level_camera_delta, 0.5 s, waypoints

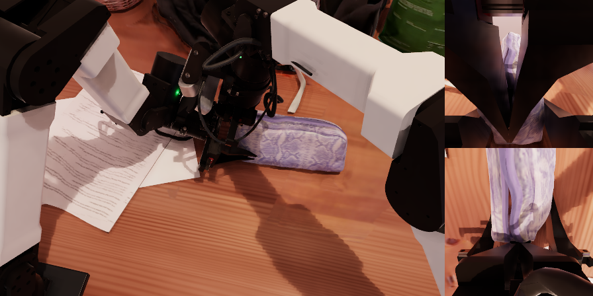R 17 564 374, -17 98 3, -23 -1 -97, 0. L 58 599 357, 94 26 -22, -23 -1 -97, 55. Camera 625, 0 87 50, 100 0 0

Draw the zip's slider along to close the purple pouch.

R529447493500500499500 L500500499502501499459
